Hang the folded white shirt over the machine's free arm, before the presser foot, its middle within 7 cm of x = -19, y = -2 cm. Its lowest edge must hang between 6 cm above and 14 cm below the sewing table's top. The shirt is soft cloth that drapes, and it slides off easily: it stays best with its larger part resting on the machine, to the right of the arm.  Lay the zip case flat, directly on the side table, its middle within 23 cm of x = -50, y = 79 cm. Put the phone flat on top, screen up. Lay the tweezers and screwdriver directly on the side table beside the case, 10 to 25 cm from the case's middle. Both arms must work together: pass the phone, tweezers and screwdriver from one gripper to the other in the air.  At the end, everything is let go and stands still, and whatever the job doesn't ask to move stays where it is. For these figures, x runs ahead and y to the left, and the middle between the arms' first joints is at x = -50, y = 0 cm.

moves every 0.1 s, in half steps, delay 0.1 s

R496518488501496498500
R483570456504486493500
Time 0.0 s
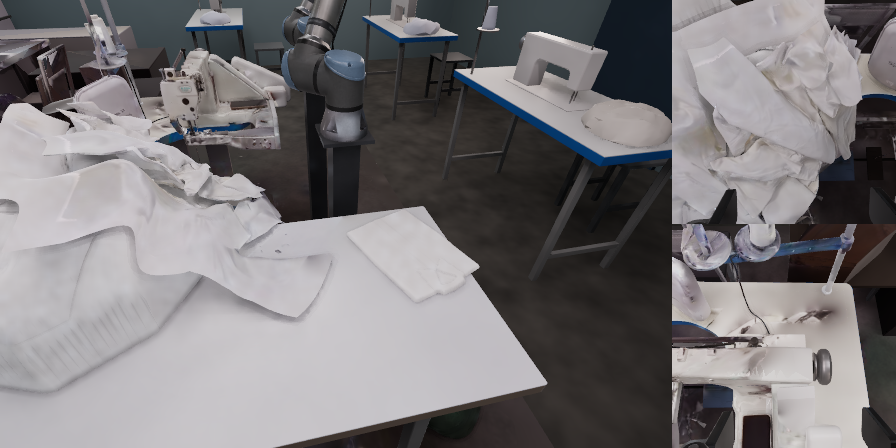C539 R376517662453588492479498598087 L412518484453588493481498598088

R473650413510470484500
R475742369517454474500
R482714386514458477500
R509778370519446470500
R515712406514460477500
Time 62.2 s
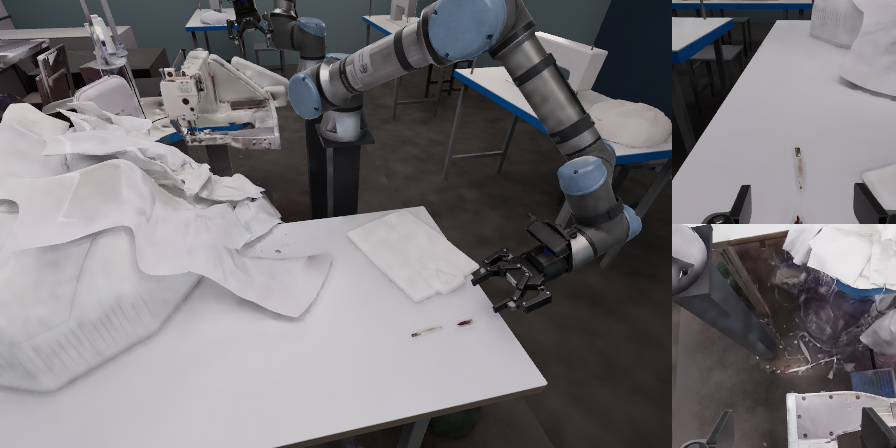C539 R429573576519591462402515485087 L570643367413542474471500596071

L502496501
hold
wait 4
R488542523513508500500
R463642597542526502500
R440760714583550503500
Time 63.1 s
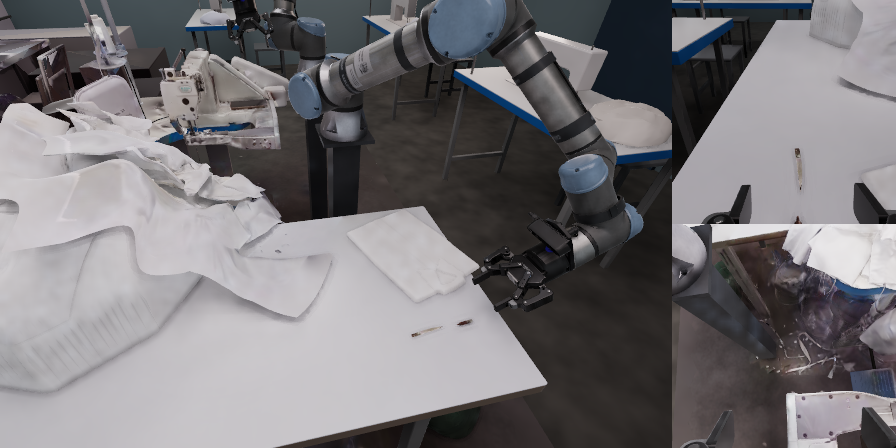C539 R428575576519591463402515487087 L570642367413542474471500596071

R445740703577546503500
R461684669560536504500
R470712756582546507500
R480658707564534505500
R487622667551528505500
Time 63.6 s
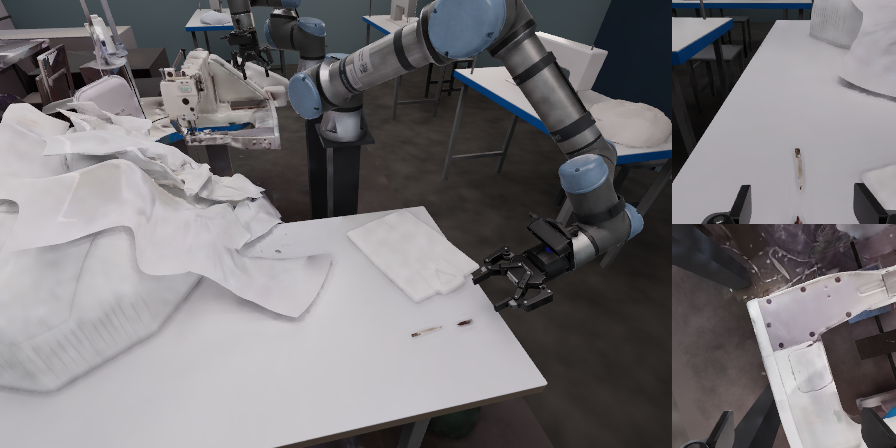C539 R421607604512599495402513513087 L570642367413542474471500596071

R498642755573534508500
R502606704557526507500
R513616777575532511500
R515582716559524507500
R519564703554520508500
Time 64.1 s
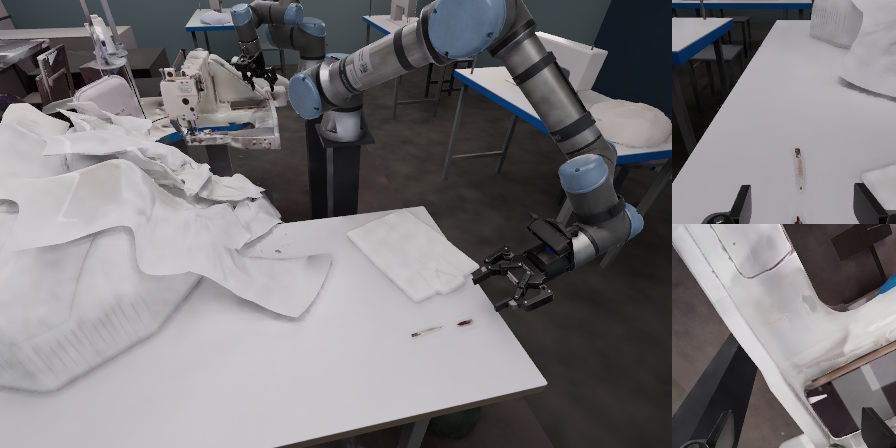C539 R420627637510596526405501532087 L570642367413542474471500596071

R515538641537514504500
R511522591524508504500
R505512553514504503500
R504506527506502500500
R502502513
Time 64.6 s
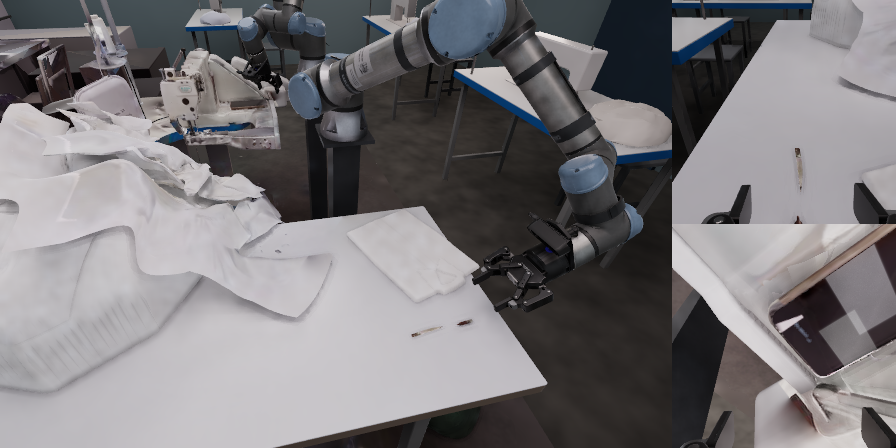C539 R422633657510590543408492538087 L570642367413542474471500596071

R501502509
R501500504
hold
hold
hold
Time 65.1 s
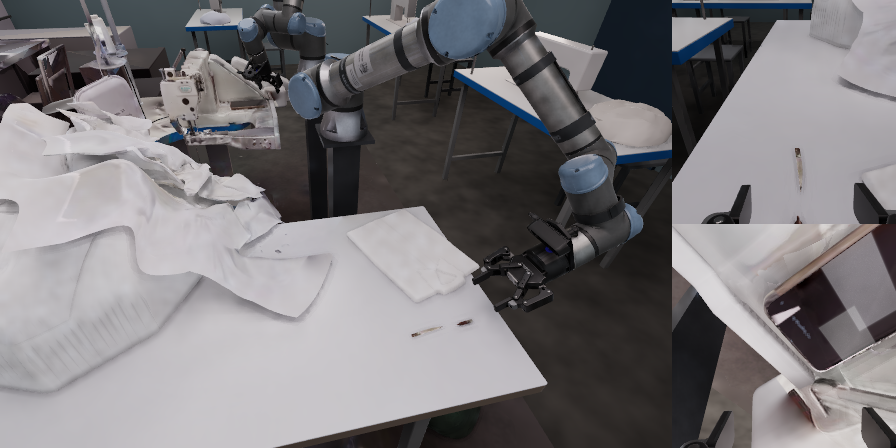C539 R422633659511589544408492538087 L570642367413542474471500596071

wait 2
R499502497501502503460
R499502497501504503460
R498504499502508505460
R496506499504510508490
R494506500506514508460
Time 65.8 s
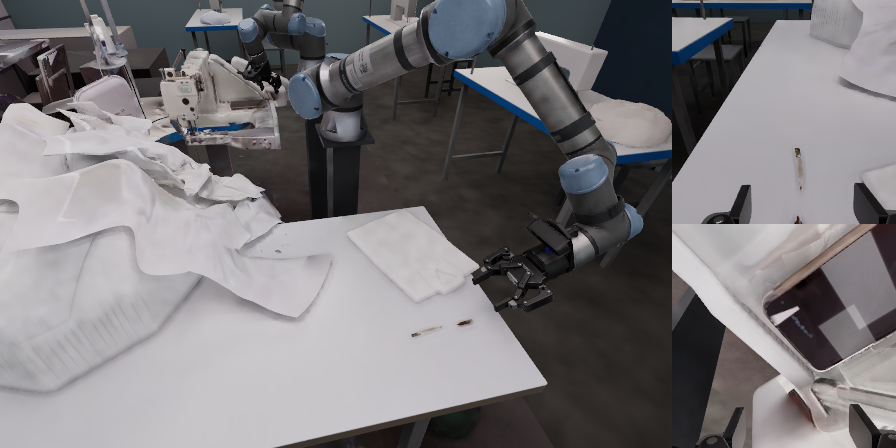C539 R422633659510589544409491540066 L570642367413542474471500596071

R494508500507516511460
R491510501508522513460
R491512501511526517460
R489514501513528519464
R489516501513530519479
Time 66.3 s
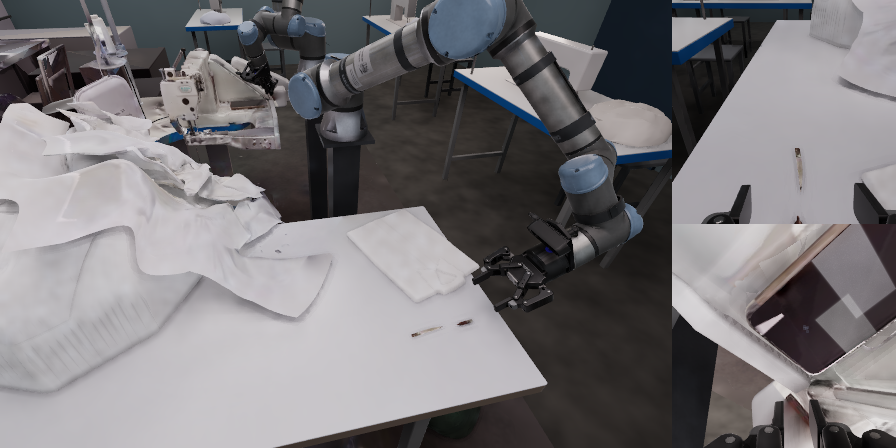C539 R421635659509588547414484548015 L570642367413542474471500596071

R492522506509524516491
R494526511507516511493
R498522512504510506500
R500522513
R501520515
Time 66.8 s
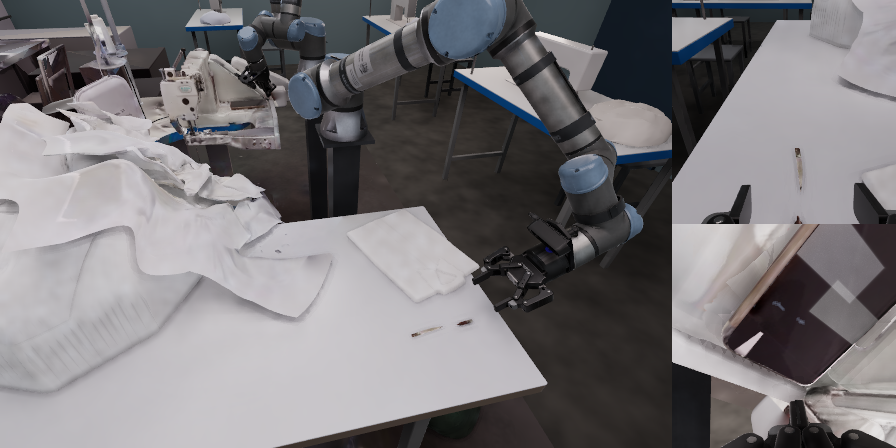C539 R420638659508586550421475556000 L570642367413542474471500596071

R502518513
R502516513
R499512510
R494508506
R492504504
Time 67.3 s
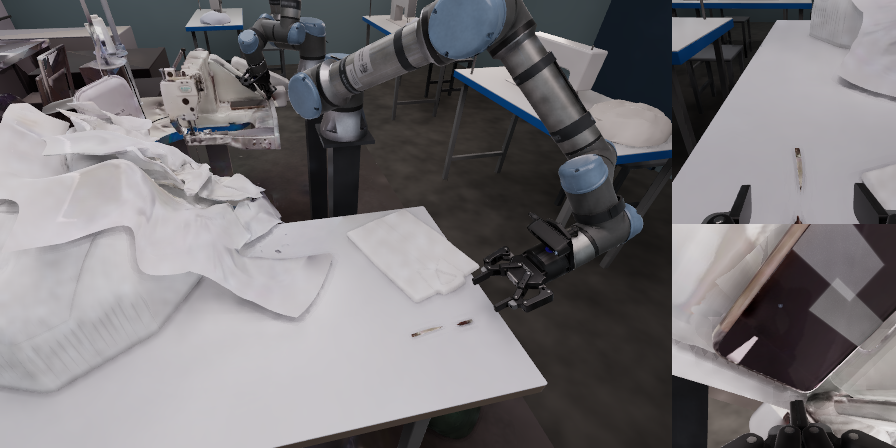C539 R420640661508586550422475557000 L570642367413542474471500596071

R491502501
R491502495
R490500492
R491500490
R491500490
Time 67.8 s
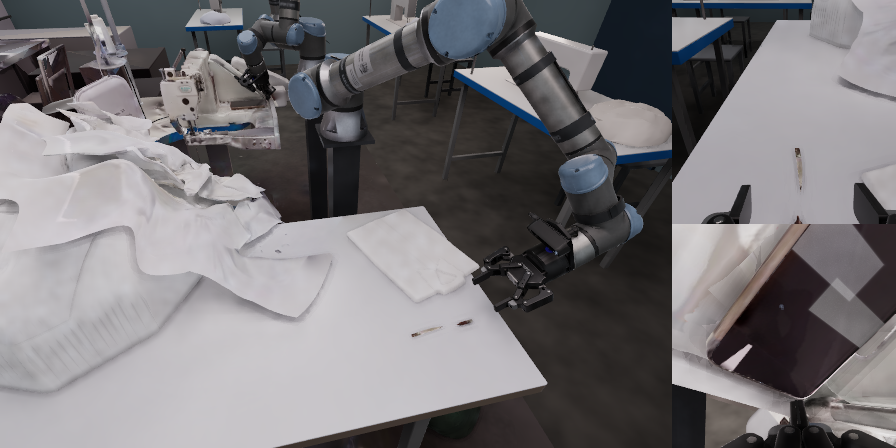C539 R419641661508586550422475557000 L570642367413542474471500596071

R492500491
R492500491
R493500489
R493500489
R492500491
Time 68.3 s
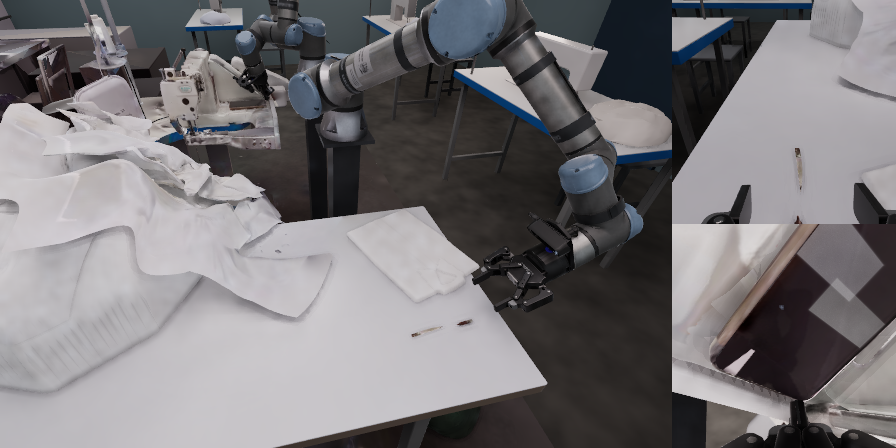C539 R417641659509586550422475557000 L570642367413542474471500596071

R494500492
R496500494
R496500494
R496500494
R496500494
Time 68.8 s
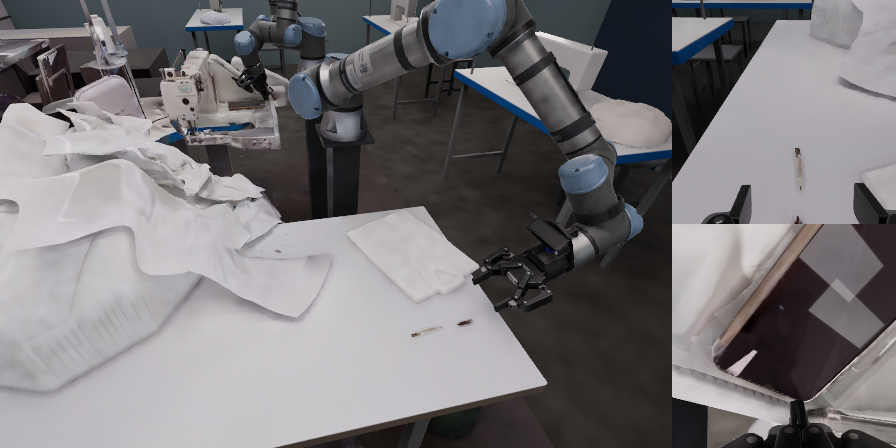C539 R417641658508586550422475557000 L570642367413542474471500596071

R494500494
R494500494
R494500492
R496500492
R496502492
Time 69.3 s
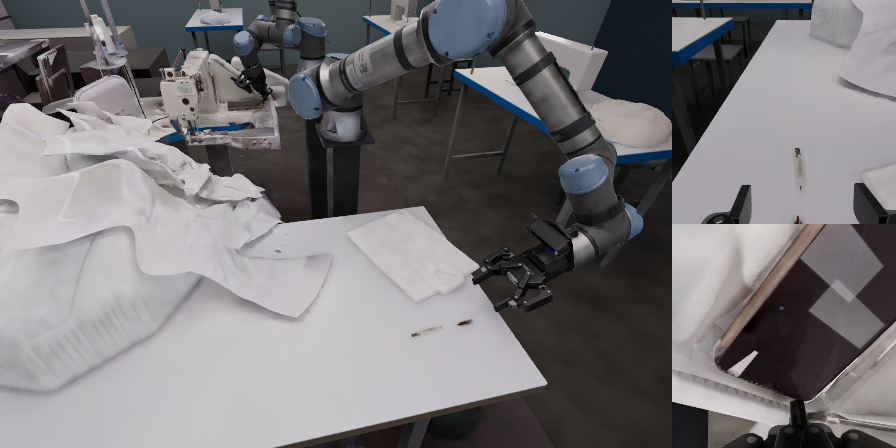C539 R416641657509586550422475557000 L570642367413542474471500596071

R498502495
R497500497
R497500497
hold
hold
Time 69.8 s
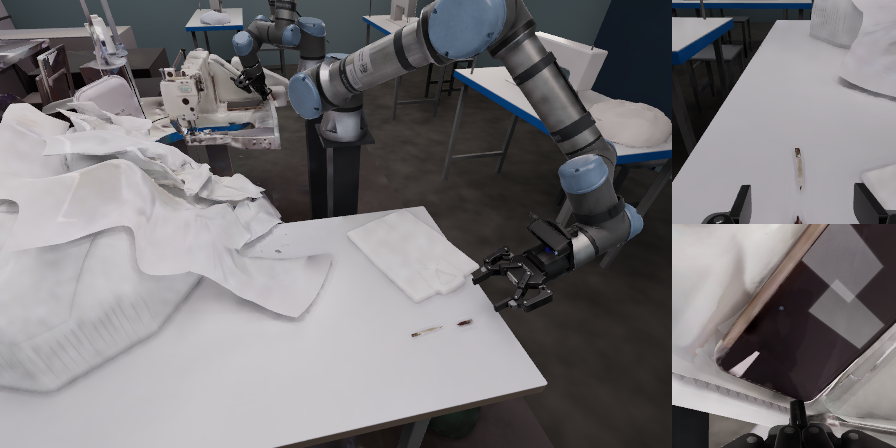C539 R415641656509586550422475557000 L570642367413542474471500596071

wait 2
R504500501
R509498503
R508500507494488492500
R507500511491478482500
R504502512486468474500
R502502513483462469500
R499504515482460466500
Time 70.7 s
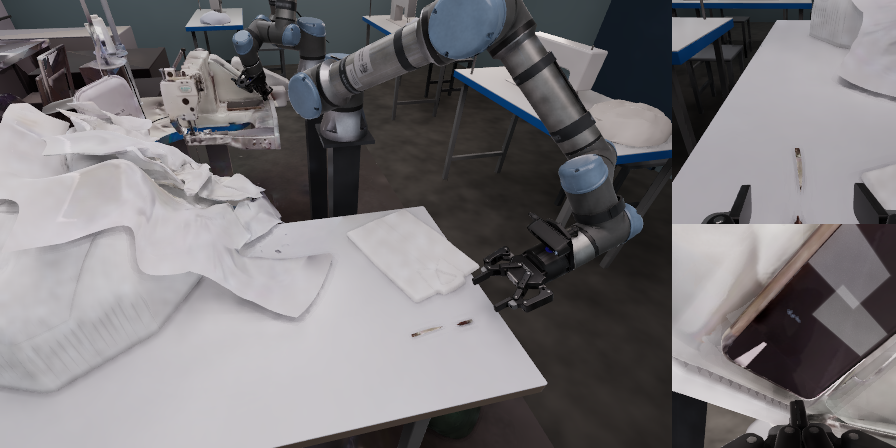C539 R416641657510587548416481551000 L570642367413542474471500596071

R499504515482458466500
R499504515483458464500
R499502515483456464500
R497502514483456464500
R497502514483456464500
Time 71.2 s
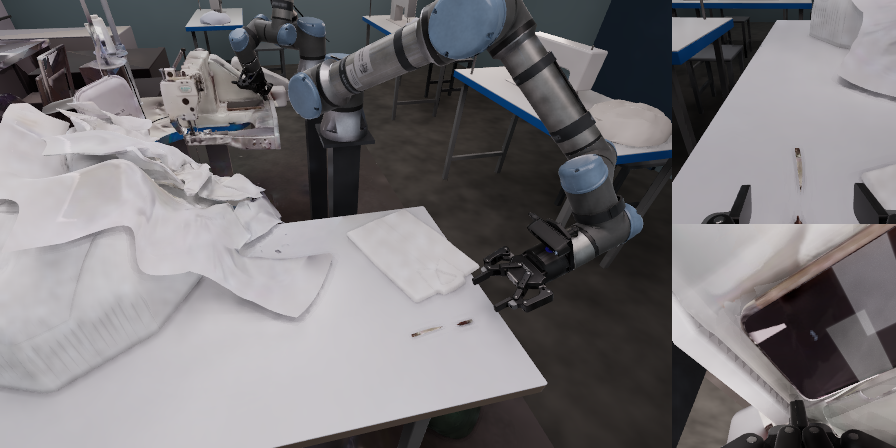C539 R416641659516589543405502532000 L570642367413542474471500596071

R490502509486468472500
R484502505489478482500
R485502501495488490500
R485500499498494495500
R492500491
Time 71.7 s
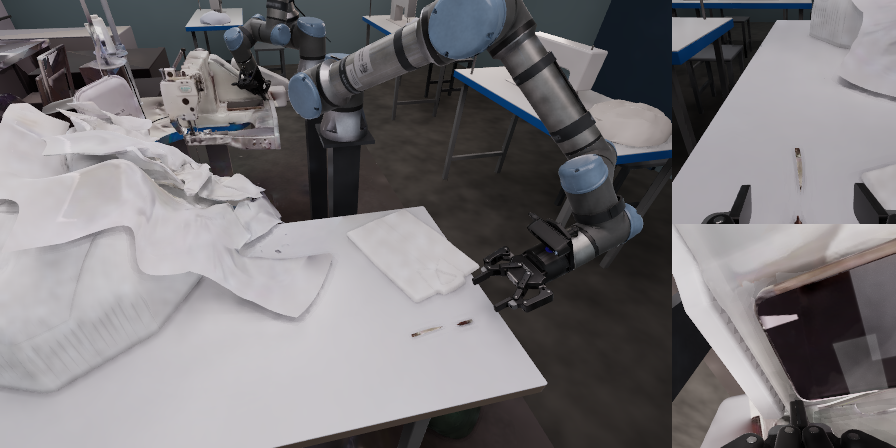C539 R414642660521589540403515517000 L570642367413542474471500596071

R497500484
R502500475
R506500470
R508500469
R509500467
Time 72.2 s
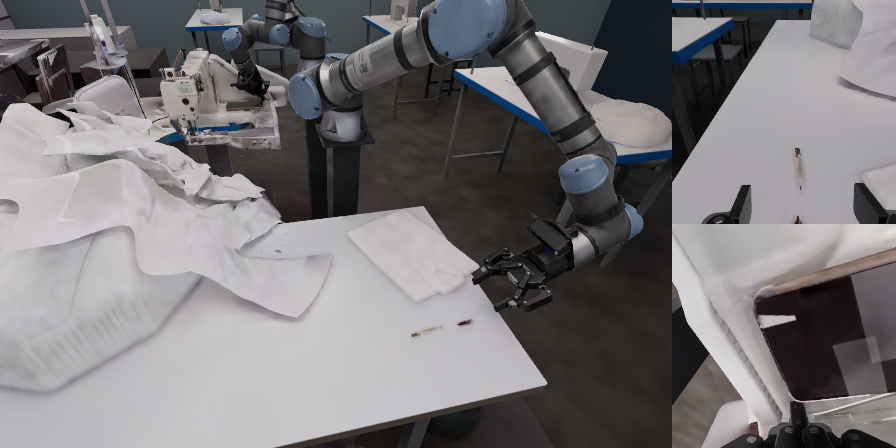C539 R414642657521589540403516516000 L570642367413542474471500596071

R509500467
R509500467
R507500467
R507500467
R507498475
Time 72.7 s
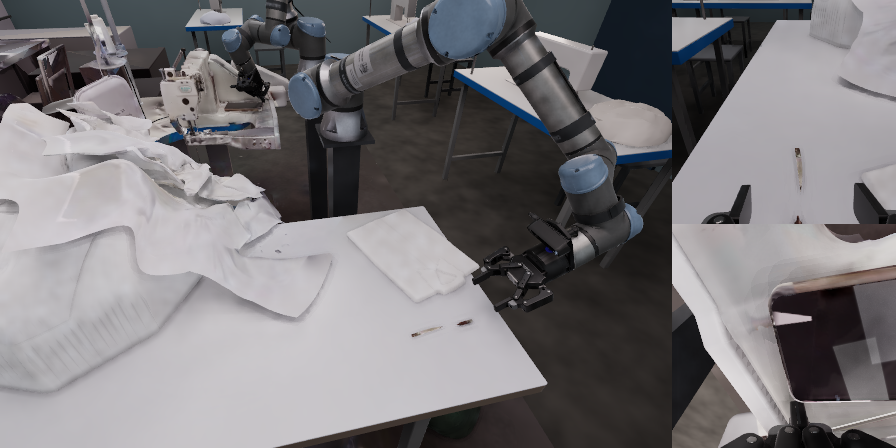C539 R415642652521589540403516516000 L570642367413542474471500596071

R506498483
R505486491
R506474496
R505472498
R503464497500500500540
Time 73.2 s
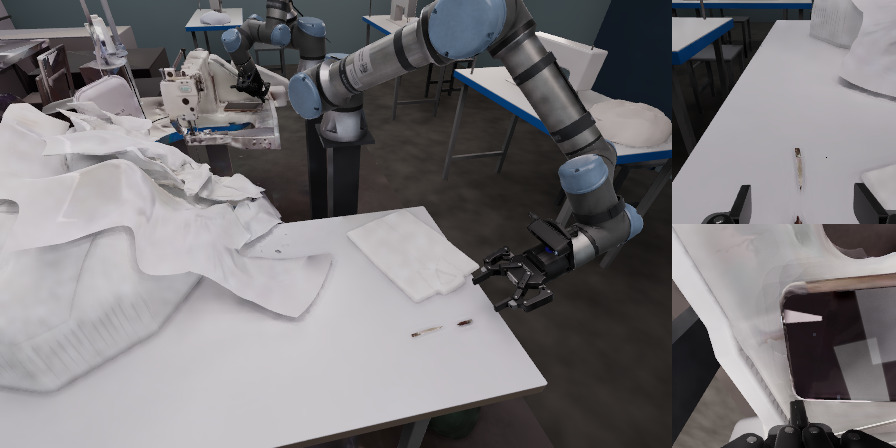C539 R415640650521589540403516516000 L570642367413542474471500596071

R501460496500500500540
R500458494500500500540
R494456492500500500540
R487458489500500500540
R483460488500500500540
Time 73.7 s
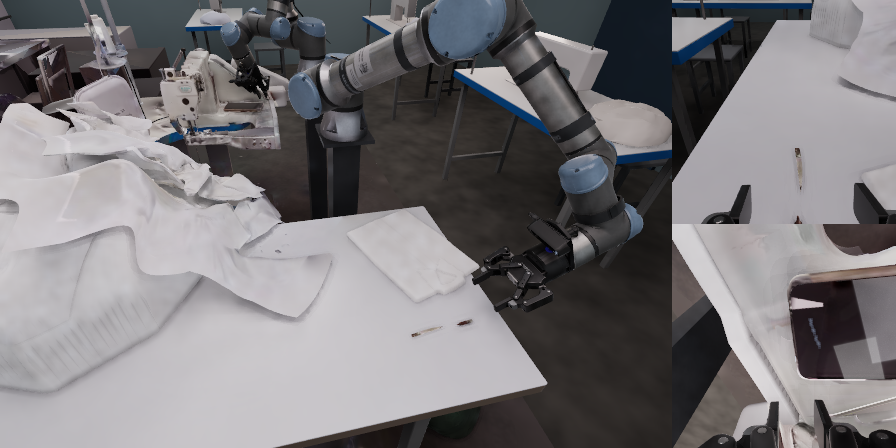C539 R415635649521589540403516516034 L570642367413542474471500596071

R480466489500500500540
R479470493500500500540
R485480495500500500536
R490486499500500500522
R494492500500500500508
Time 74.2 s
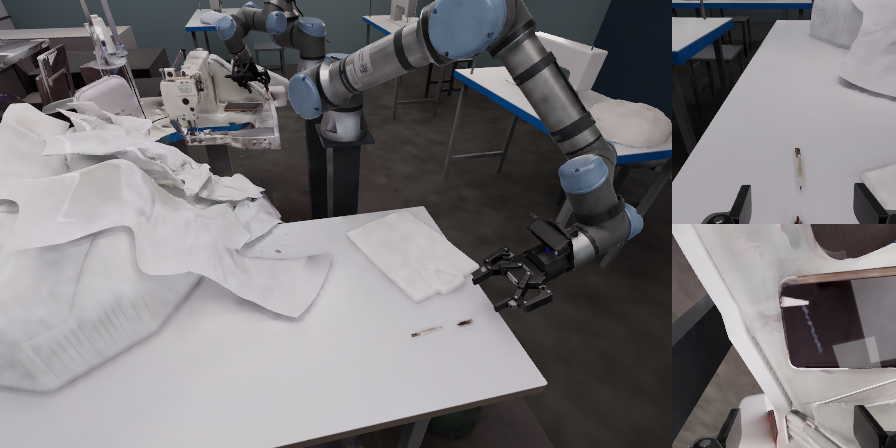C539 R412630648521589540403516516079 L570642367413542474471500596071

R497496501500500500507
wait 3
R500500500
R499502497499506504500
R496506492499516508500
R494510487497526514500
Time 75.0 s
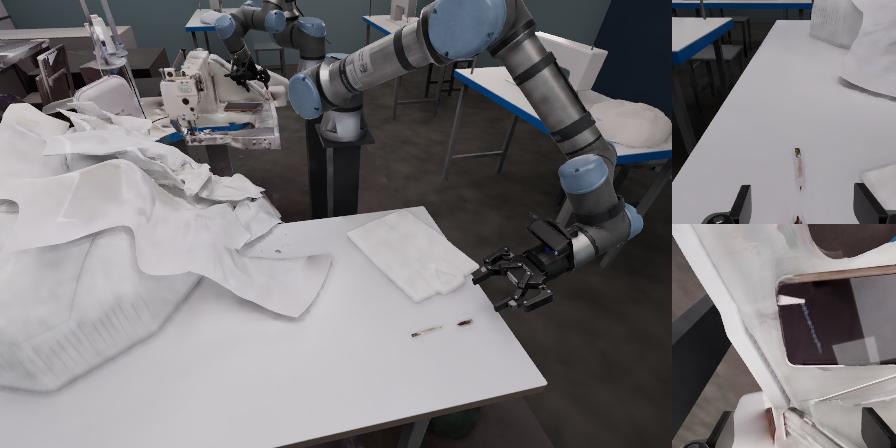C539 R412629647521589539403516516087 L570642367413542474471500596071

R491514484497538520500
R487518481495548526500
R485520476494558530500
R484522473493568533500
R481522470490574535500
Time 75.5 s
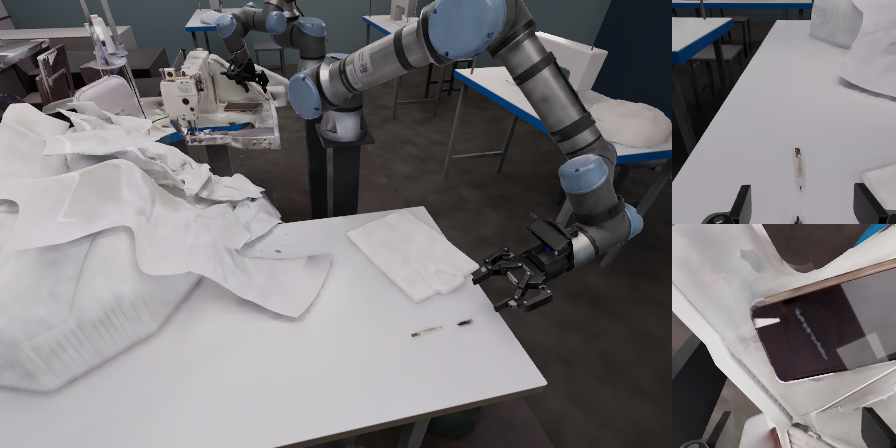C539 R410631645518592534407506536087 L570642367413542474471500596071

R479520469490582535500
R479518468488586534500
R477516467486590533500
R477514467485592531500
R477512469483592530500
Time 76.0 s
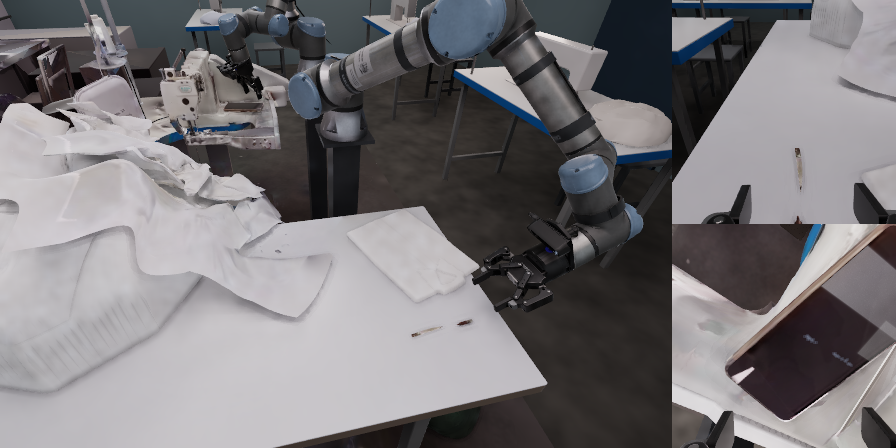C539 R407634640512597522430493571087 L570642367413542474471500596071

R479508469484590528500
R480506472483586524500
R481504475482582521500
R482502477483576518500
R484500480485568514500
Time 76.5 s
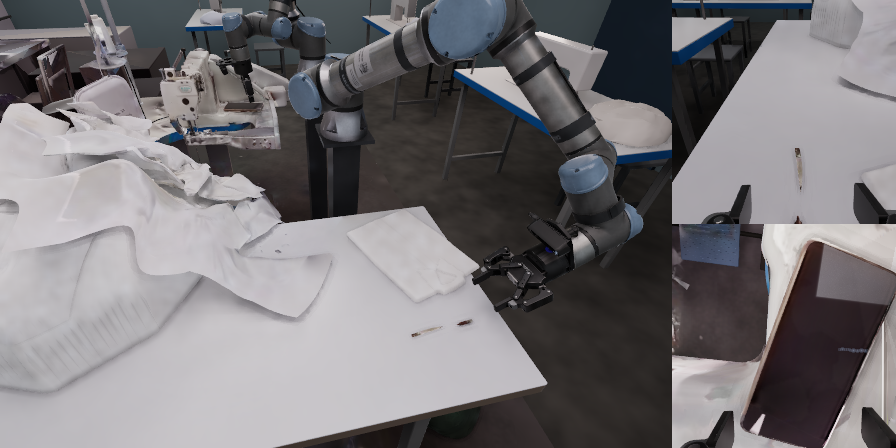C539 R403635635505599509470493595087 L570642367413542474471500596071

R487498483486558510500
R490498486489546509500
R493498489492534506500
R496500494494522504500
R499500497497512501500
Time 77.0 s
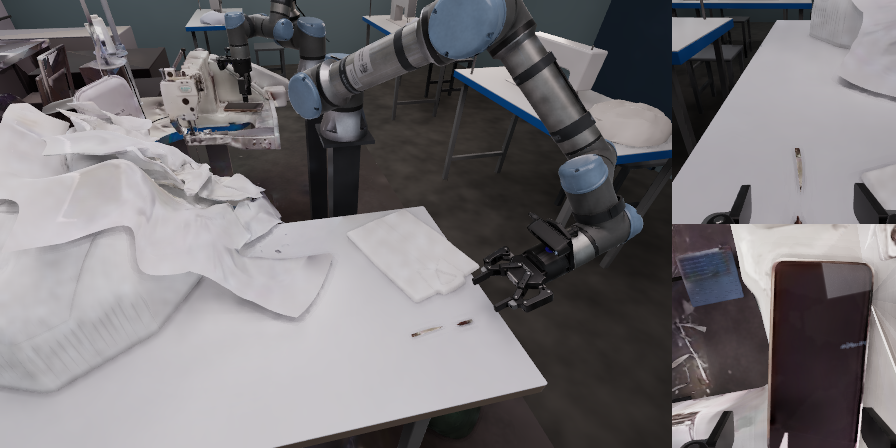C539 R401634633501600501499499600087 L570642367413542474471500596071

R501502498497506501500
hold
hold
hold
hold
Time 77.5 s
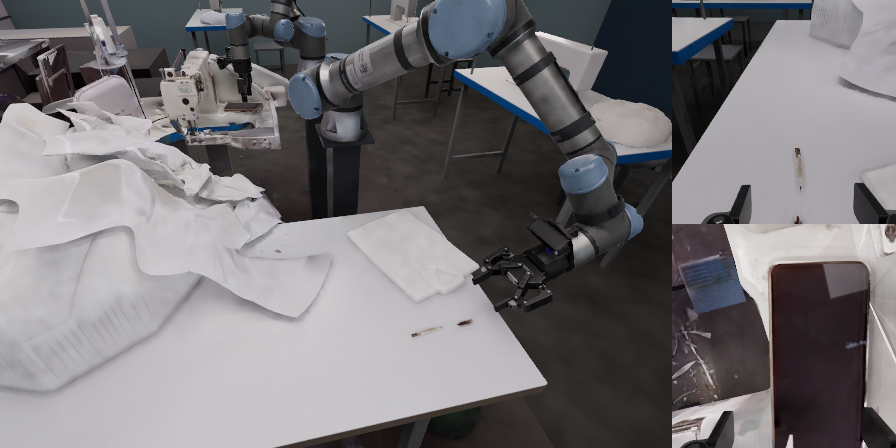C539 R401634632500600500503500600087 L570642367413542474471500596071

hold
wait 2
R501508509
R503518516
R502526524
R503532528
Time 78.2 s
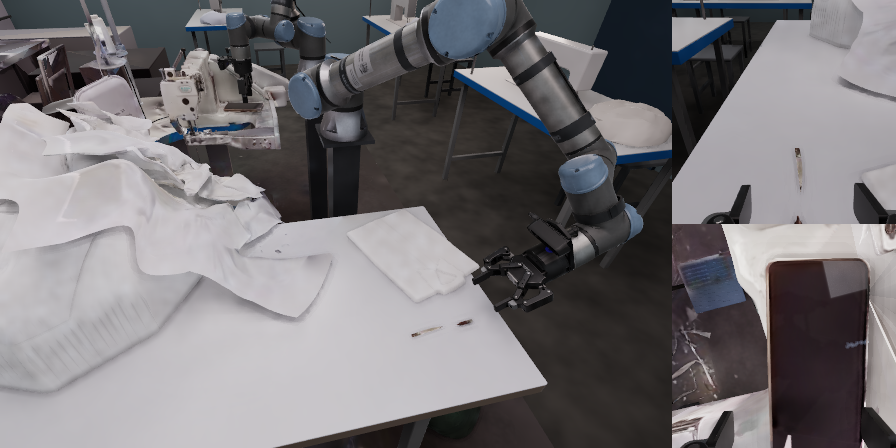C539 R401636633500600500503500600087 L570642367413542474471500596071

R504534531
R504528525
R502526518
R502524511
R500522506
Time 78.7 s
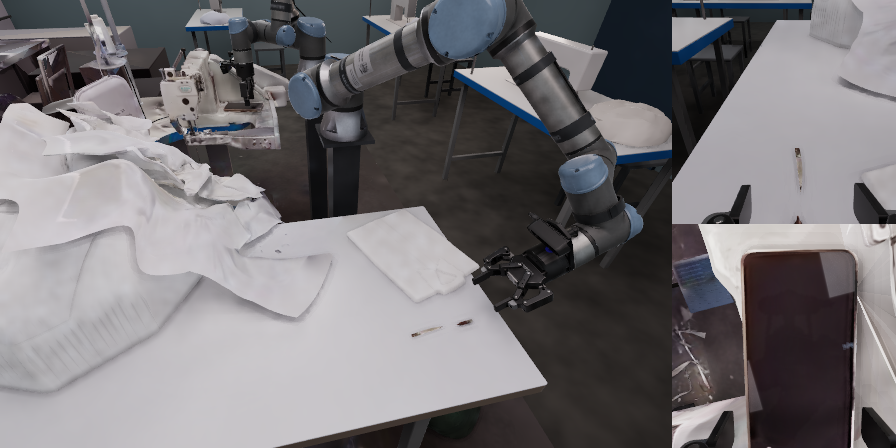C539 R402640637500600500503500600087 L570642367413542474471500596071

R501522504
R499522502
R499522502
R500520500
R500518500
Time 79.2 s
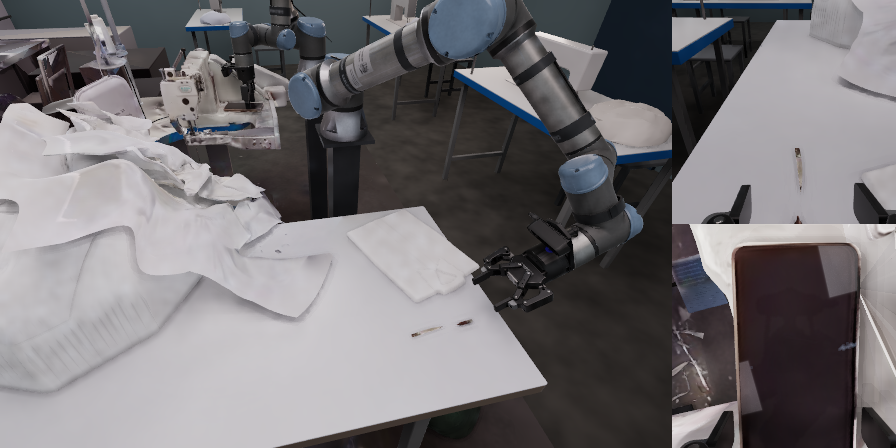C539 R402643637500600500503500600087 L570642367413542474471500596071

R500516500
R500512500
R500506500500502500460
R498502499500502500460
R498498499500502500460
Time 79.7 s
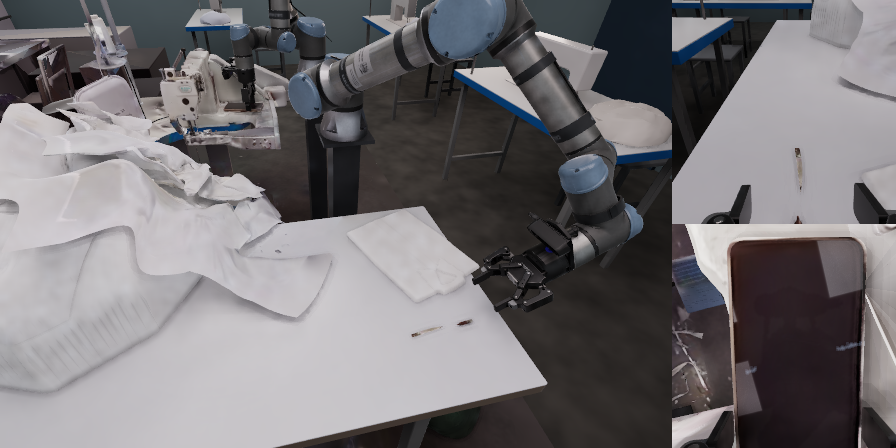C539 R402646637500600500503500600087 L570642367413542474471500596071

R498496499
R498494499500500500460
R498494499500500500460
R498484499500500500460
R498474499
